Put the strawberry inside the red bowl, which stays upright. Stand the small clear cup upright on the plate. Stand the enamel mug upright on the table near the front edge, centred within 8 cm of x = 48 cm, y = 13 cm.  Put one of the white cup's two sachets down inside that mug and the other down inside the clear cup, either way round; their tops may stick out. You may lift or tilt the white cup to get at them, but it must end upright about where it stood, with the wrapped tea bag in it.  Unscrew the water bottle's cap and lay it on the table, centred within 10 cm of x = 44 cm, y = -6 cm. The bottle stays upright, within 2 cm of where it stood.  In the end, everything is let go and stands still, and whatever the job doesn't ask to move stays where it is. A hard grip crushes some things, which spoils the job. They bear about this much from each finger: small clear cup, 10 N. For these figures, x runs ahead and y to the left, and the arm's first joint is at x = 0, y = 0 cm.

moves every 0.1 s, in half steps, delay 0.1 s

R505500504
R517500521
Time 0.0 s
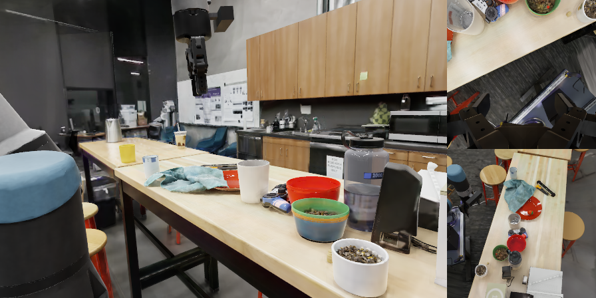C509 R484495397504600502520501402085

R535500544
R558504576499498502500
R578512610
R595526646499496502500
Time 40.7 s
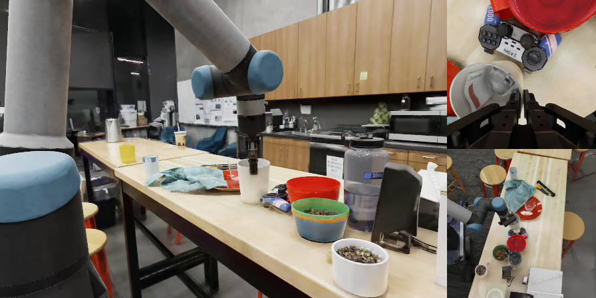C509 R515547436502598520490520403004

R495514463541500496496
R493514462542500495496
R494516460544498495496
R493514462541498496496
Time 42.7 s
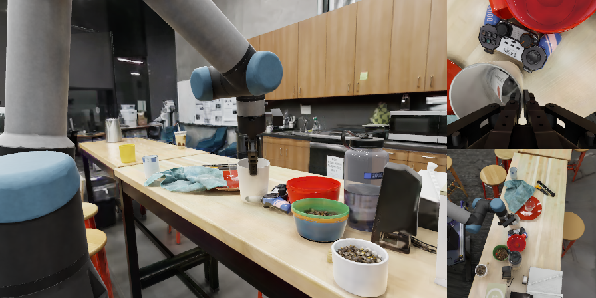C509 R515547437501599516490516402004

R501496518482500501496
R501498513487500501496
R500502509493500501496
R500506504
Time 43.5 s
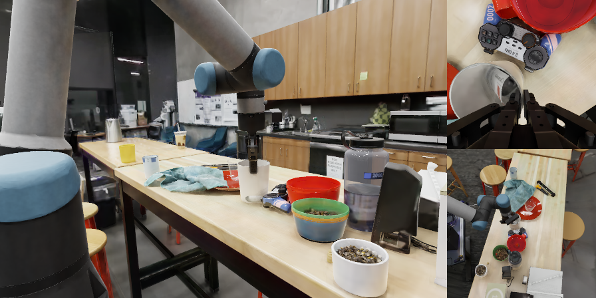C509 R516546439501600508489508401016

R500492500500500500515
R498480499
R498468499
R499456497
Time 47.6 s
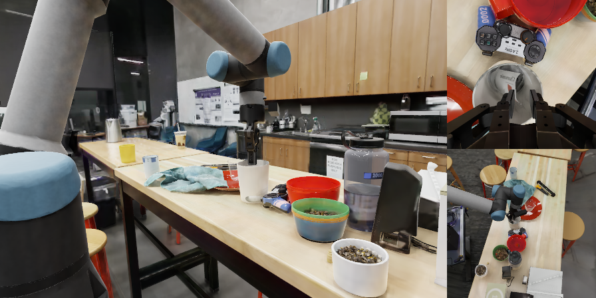C509 R516543448495598481475481405021

R501546512
R500540504
R498542499
R496546494
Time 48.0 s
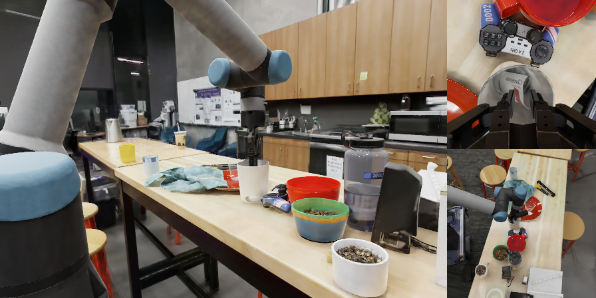C509 R517548449495598481474481405021

R496540494
R496532494
R495522496
R498514504510498498500
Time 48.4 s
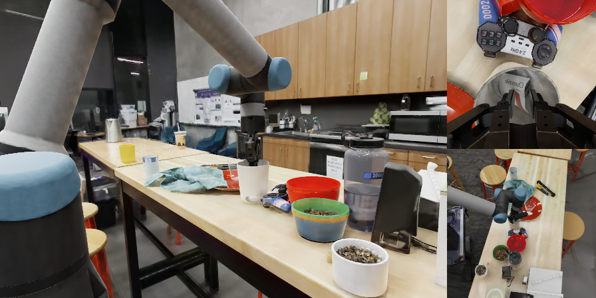C509 R516551449495598482474481405021

R500510509520498496500
R502506514529500493500
R504500520537500490500
R505492522540500489500
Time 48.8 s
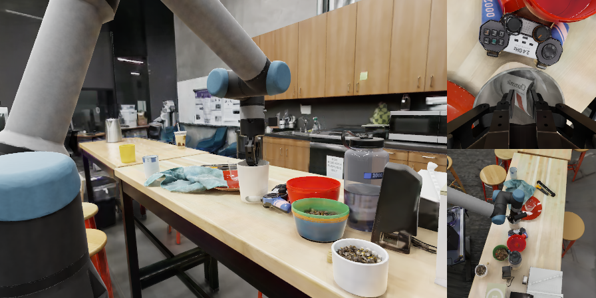C509 R516553450497599490474489404021

R505488522542500488500
R506484520548500486500
R504482520553500484500
R504490515542500488500
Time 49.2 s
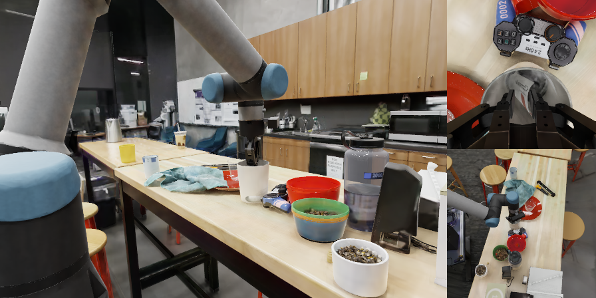C509 R517552453502600508474509404021

R503498512530500492500
R501500507518500495500
R500500504510500498500
R499500502505500498478
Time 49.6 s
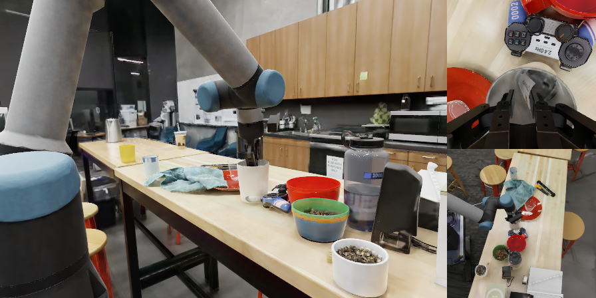C509 R518552454505598521475521406021

R499498502503500499478
R500498500500500500478
hold
R500498500500500500493
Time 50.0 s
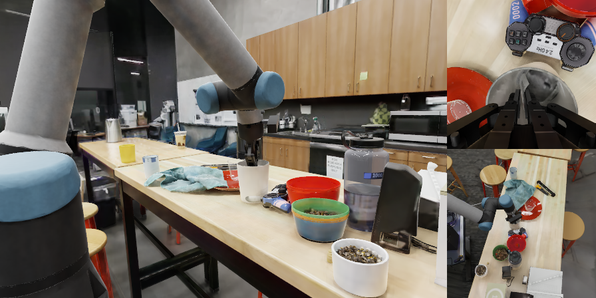C509 R517552454506597522475522406004

hold
R501486498
R500474496
R499464493
R500458491
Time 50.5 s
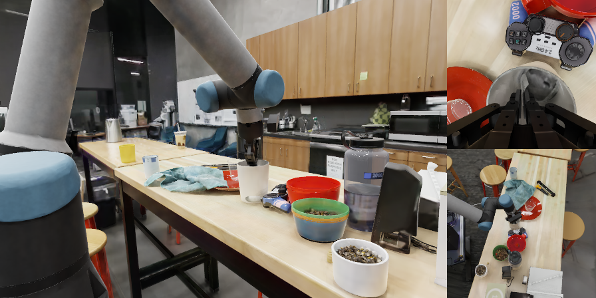C509 R517550454506598521475522406003

R498454490
R498452490
R498454490
R500454496497500501497
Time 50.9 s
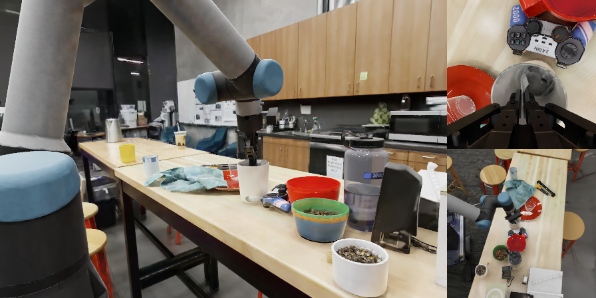C509 R517545453506598521475522406003

R501452498495500502497
R502452501490500502497
R501450503488500501497
R501450503488500503497
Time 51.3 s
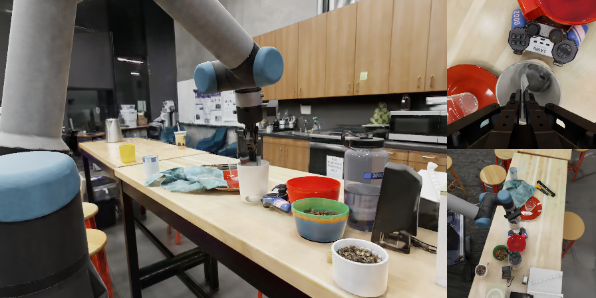C509 R517539452505598519474519405003

R500458504490500502497
R500458504490500502497
R500456504490500502497
R500454504488500503497
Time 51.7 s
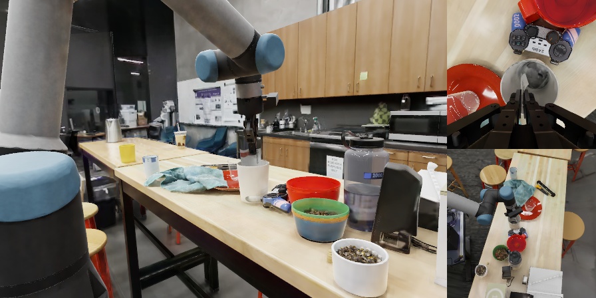C509 R517534452504599514474515405003

R500452504488500503497
R500450504488500503497
R500458504490500502497
R500458504488500501497
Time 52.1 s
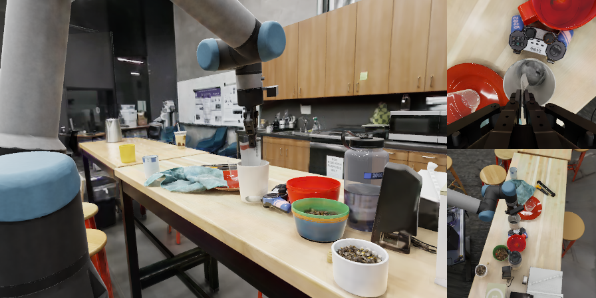C509 R517528453502600509474510404003

R500458504488500503497
R500456504488500503497
R500454504488500503497
R501454507487500505497
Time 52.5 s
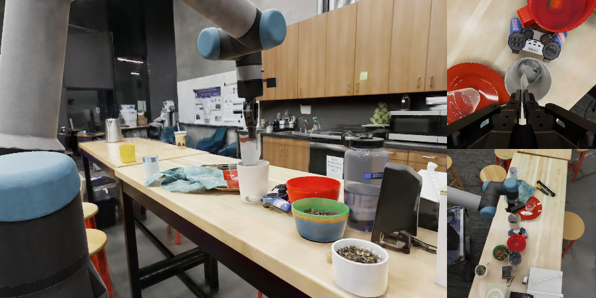C509 R517522453501600505474505404003

R500462504489500504497
R500476504492500503497
R500488504
R500496504
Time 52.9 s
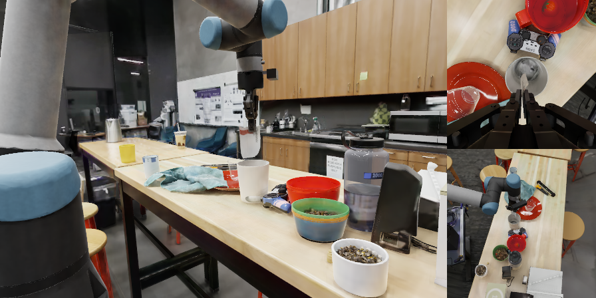C509 R517518453500600501474501403003

hold
R501504503
R499504502
R499504502
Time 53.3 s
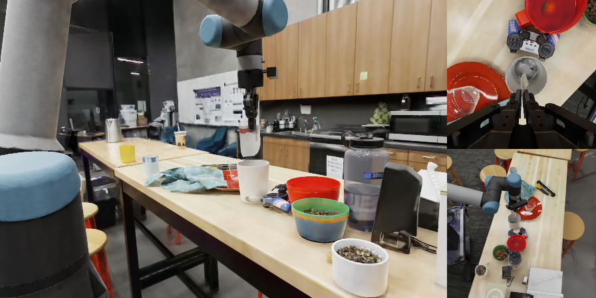C509 R517518454500600500474500403003

hold
hold
hold
hold
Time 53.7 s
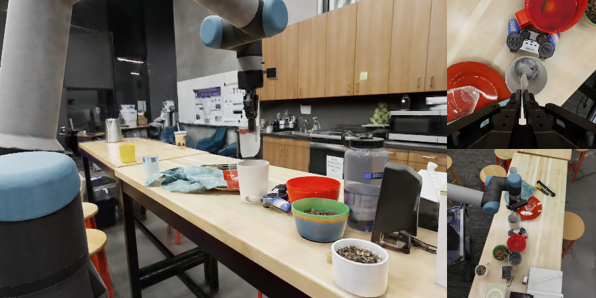C509 R517518454500600500474500403003

hold
R501498512
R502494549
R499490600
R492488654
R478490701
R461496728
